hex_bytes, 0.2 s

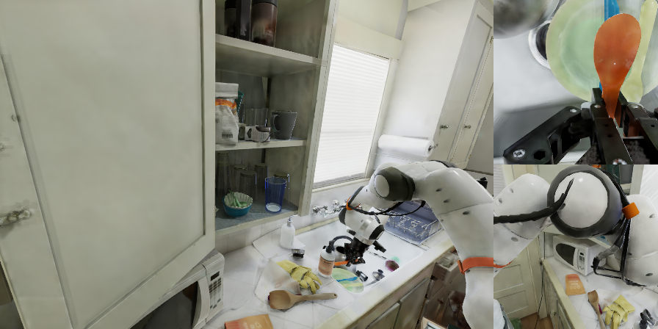R 573 755 871, -24 97 10, 19 14 -97, 15. Camera 943, 1 26 97, 100 -5 0

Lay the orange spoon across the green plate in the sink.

8657EA9B77FB80D80AFFF
